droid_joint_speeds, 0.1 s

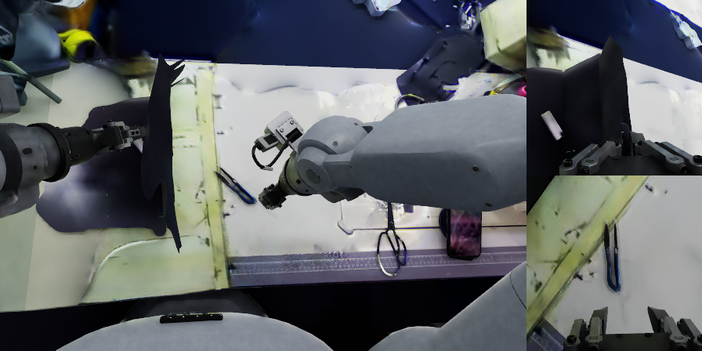R joints -95 -70 46 130 137 -23 3, 324 -152 100, 10 9 -99, 66 -75 0, 48. L joints -20 -14 45 -138 -160 13 -54, 390 81 236, 47 -51 -73, 0 -82 57, 9. Camera 125 -7 846, 30 -16 -94, -5 -99 16

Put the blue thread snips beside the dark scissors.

[0.00, 0.00, -0.01, 0.00, 0.00, 0.00, -0.01, 0.47, 0.00, 0.00, 0.00, -0.01, 0.01, 0.00, 0.00, 1.00]
